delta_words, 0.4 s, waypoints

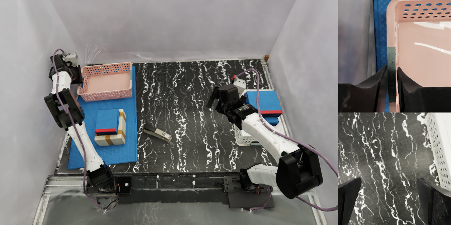R 197 806 523, 4 63 77, 93 25 -26, 90. L -544 874 759, -7 71 70, 100 1 9, 11. Camera 960, -4 85 52, 100 5 0

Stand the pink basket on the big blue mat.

R right 0 L left 11 up 1 away 2 tipaway 2 cw 2 close 11
